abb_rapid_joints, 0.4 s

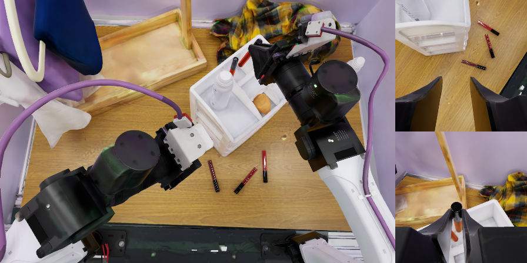R joints 18 85 78 2 -6 11, 454 -127 350, 91 42 -8, 39 -90 -20, 12. L joints -51 78 91 -48 4 3, 228 15 311, 45 -67 -58, -83 -56 0, 39. Camera 146 -4 826, 24 0 -97, 2 -100 1
T_ROB_R: MoveAbsJ [18.1,84.7,77.7,2.5,-6.5,10.9], vmax, fine, tool0;
T_ROB_R: g_MoveTo 12.4;
T_ROB_L: MoveAbsJ [-50.6,77.9,91.0,-48.4,4.4,3.1], vmax, fine, tool0;
T_ROB_L: g_MoveTo 38.9;

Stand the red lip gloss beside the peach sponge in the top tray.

T_ROB_R: MoveAbsJ [17.7,84.2,65.7,13.0,-5.3,11.9], vmax, fine, tool0;
T_ROB_R: g_MoveTo 0.0;
T_ROB_L: g_MoveTo 37.9;
